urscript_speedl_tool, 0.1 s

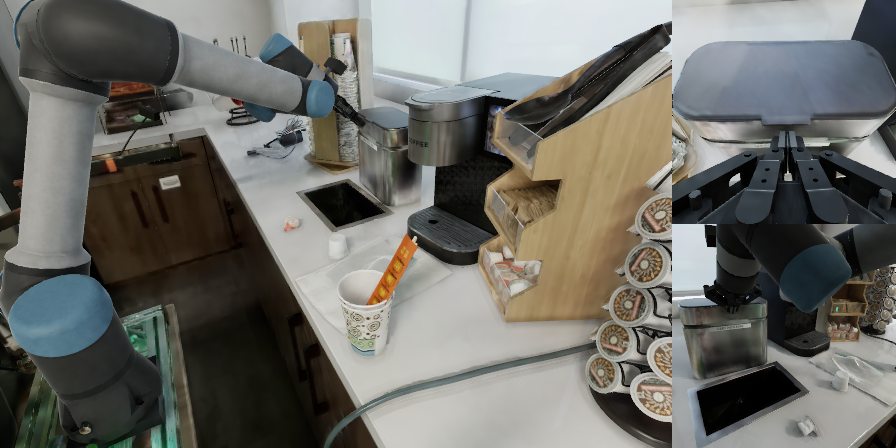R 39 273 1027, 67 71 22, 31 0 -95, 1. Camera 497, -4 50 87, 100 9 0

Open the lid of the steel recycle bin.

speedl(in_tool([0.035, 0.002, -0.016, 0.00, 0.00, 0.00]), a=5)
rq_move(255)
